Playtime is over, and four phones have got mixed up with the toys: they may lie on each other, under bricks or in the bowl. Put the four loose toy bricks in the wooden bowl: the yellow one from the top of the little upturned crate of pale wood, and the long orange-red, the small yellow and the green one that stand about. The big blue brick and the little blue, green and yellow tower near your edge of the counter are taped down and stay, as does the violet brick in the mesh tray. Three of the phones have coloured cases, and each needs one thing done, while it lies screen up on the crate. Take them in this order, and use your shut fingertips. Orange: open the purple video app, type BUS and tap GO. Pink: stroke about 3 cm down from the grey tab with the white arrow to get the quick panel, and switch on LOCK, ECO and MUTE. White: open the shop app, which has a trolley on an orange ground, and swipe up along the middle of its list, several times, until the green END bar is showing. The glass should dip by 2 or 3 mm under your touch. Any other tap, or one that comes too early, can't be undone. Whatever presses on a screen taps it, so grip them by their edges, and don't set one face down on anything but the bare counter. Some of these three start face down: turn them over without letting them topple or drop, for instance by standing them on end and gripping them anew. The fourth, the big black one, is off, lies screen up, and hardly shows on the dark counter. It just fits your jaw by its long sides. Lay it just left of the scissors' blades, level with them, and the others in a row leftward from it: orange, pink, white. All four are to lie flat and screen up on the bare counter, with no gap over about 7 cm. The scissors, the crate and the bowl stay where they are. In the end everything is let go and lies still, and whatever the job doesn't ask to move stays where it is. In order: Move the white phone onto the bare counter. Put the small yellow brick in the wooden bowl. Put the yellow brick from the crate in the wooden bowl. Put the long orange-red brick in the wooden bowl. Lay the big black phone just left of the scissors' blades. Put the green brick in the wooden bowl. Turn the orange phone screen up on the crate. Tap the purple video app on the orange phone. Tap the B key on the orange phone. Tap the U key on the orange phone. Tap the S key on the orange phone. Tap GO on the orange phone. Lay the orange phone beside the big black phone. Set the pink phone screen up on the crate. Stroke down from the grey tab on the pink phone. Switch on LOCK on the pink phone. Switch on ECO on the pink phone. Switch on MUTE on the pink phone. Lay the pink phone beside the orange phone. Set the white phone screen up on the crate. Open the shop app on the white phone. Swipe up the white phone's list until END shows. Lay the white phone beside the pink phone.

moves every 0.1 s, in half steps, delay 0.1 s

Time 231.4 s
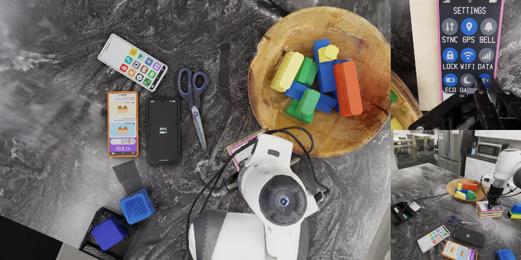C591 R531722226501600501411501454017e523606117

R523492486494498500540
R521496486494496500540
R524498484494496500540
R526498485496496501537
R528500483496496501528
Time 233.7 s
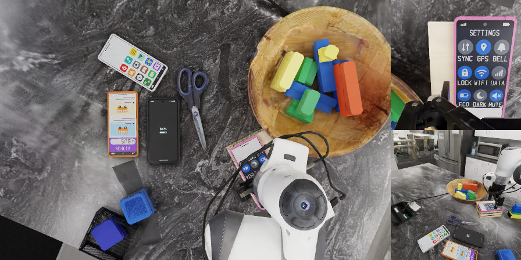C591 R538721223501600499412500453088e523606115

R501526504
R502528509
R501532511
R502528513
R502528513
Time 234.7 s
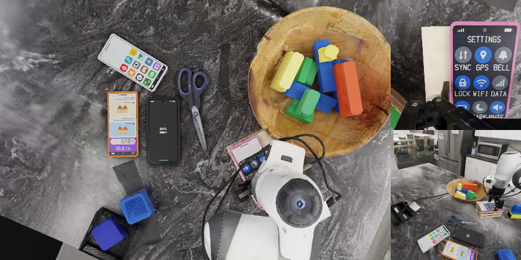C591 R538726222501600498412500453088e523606117

R502514515
R500514515
R500514515
R500514513
R502510509
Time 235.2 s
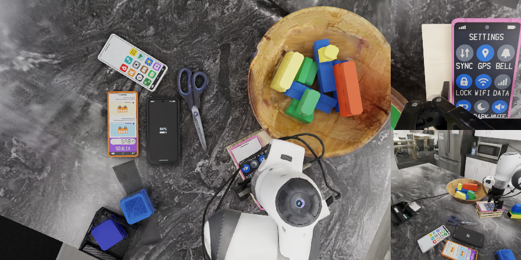C591 R538727223501600499411500453088e523606118

R501506504
hold
hold
R499496502
R499496502
R498496501
R498496501
R498496499
R498496499
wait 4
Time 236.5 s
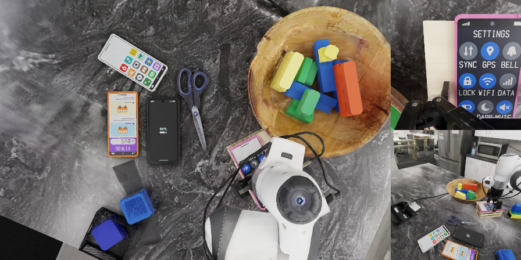C591 R538729224501600500411500454088e523606120

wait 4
R499498498500500500460
R499498498500500500460
R499500498498500499460
R499500496498500499460
R501500496498500499460
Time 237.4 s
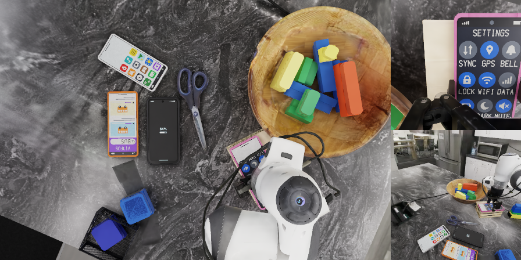C591 R538728224500600500412500453076e523606119

R501500496498500499460
hold
hold
hold
hold
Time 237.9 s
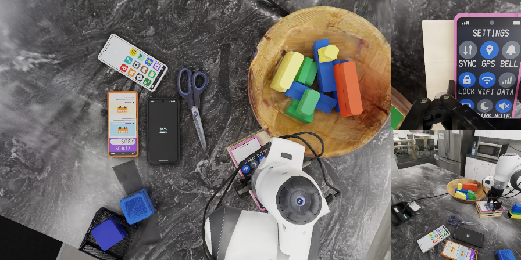C591 R538728224500600499412500453076e523606119

R500494500
R500488500
R500464500
R501440504
R502414509
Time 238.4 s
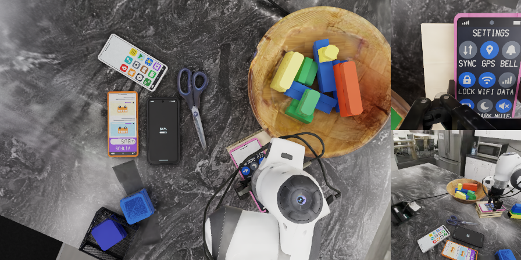C591 R538727222500600497411499453076e523606118

R502400509
R486404512505502497490
R470412516505504497490
R445446523505508497490
R424474529503512497490
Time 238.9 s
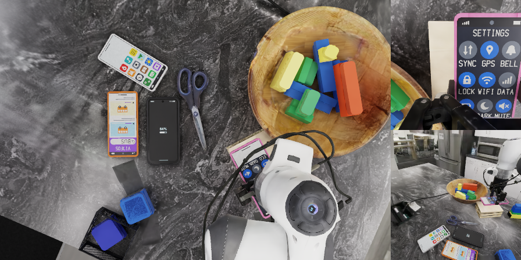C591 R536711223500600498411499454076e523606111

R410498533502514499490
R429506528500512500490
R429510533500514500490
R428512539502514501490
R415514545502516501490
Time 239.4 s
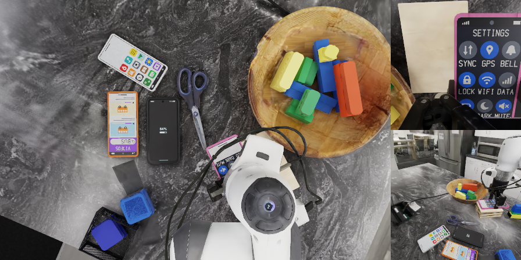C591 R522709225500600498409500458076e522606111

R430512544502512501490
R427514547504514499490
R424514550504514499490
R411516552504516501490
R427514549504512501490
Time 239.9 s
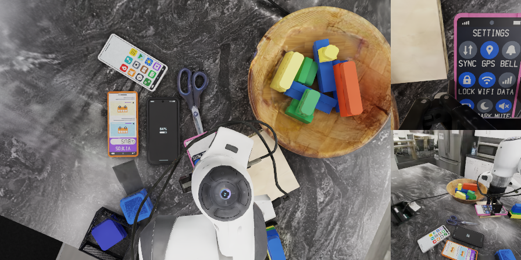C591 R508711228501600497407500464076e520606116

R424516550504514501490
R420518551506514502490
R408518554506516502490
R425516548506514502490
R420516549503514503490
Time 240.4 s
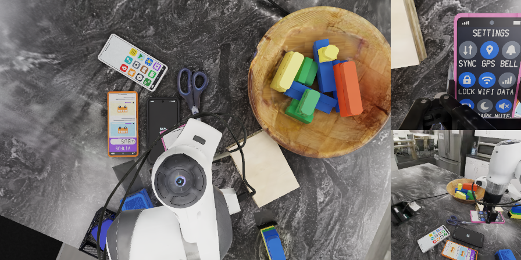C591 R494712232502600497405501470076e517606122

R416518550503514503490
R405518553505516504490
R421518547505512504490
R418520548503512503490
R416524550503514503490
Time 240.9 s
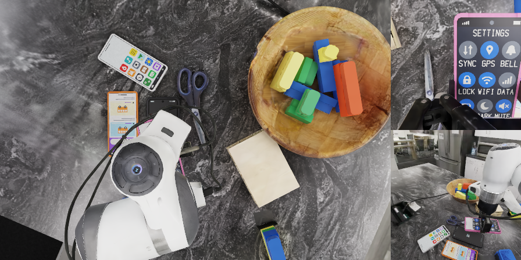C591 R481714235502600497403501476076e514607129

R405526553503516503490
R421524547503512503490
R418530548506512502490
R418536550506514502490
R409540552506514502490
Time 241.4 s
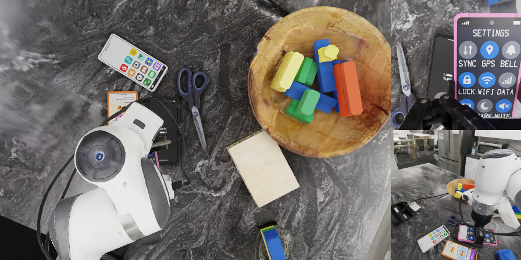C591 R467717239501600497402500482076e511608137

R427534547504512499490
R427540549504512499490
R426544551506512500490
R415550552506512500490
R432544546506510500490
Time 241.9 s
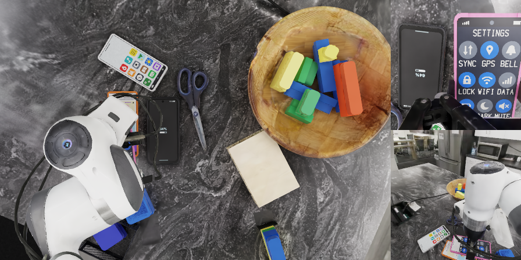C591 R454722242500600496401500489076e506612145

R427546547506510500490
R422548550506512500490
R413550551506512500490
R427542547506510500490
R432546544506510500490
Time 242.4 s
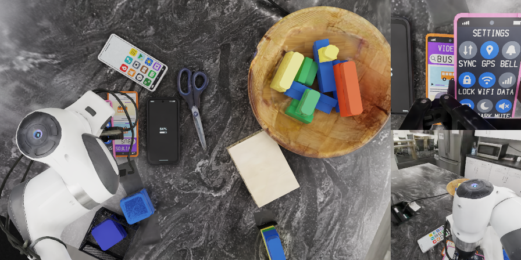C591 R441728246500600497400500494076e501616154

R440544545506508500490
R445544542506508500490
R457536539506506502490
R467536534506506502490
R476536530506504502490
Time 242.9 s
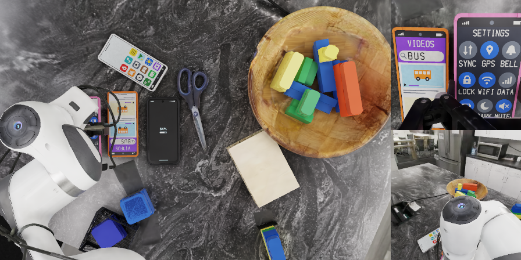C591 R433734248501600496400501498076e497621160

R481536528506504500490
R484530526508504500490
R484528524508504500490
R487528523508502502490
R489528524506502502490
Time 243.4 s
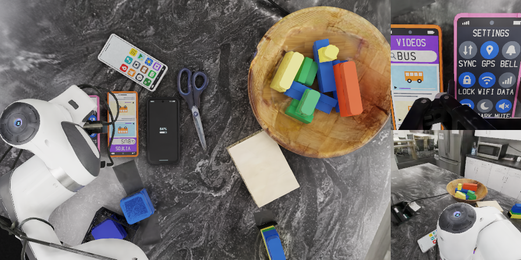C591 R431738249501600496400501499076e495623162

R489532522506502502490
R491528522506502502490
R491524522508502500490
R491518522508502500490
R491514522508502500490
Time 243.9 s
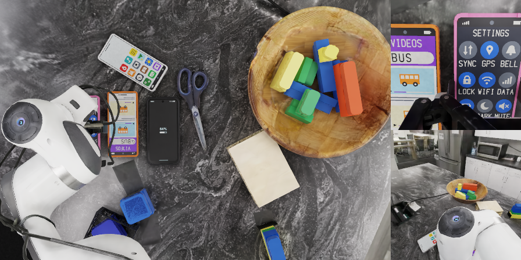C591 R431741250501600496400501499076e495624164

R492512520506502502490
R492512520506502502490
R493512517
R496510513
R498506508
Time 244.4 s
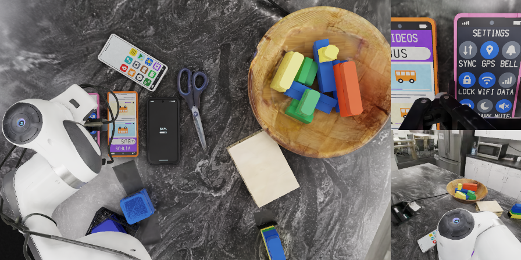C591 R430742251500600498400500499076e494625164

R499500504
hold
R500496500
hold
R503498497
